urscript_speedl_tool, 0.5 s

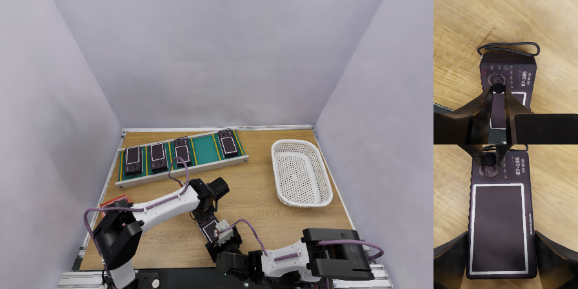R 1 852 205, -50 45 74, 82 -2 57, 76. L -60 819 273, -16 97 20, 82 1 57, 14. Camera 887, 0 78 62, 100 1 0

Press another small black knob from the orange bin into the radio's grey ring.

speedl(in_tool([0.000, -0.001, 0.000, 0.00, 0.00, 0.00]), a=5) # right
rq_move(76) # right
speedl(in_tool([-0.013, -0.017, 0.035, 0.09, -0.01, 0.03]), a=5) # left
rq_move(255) # left
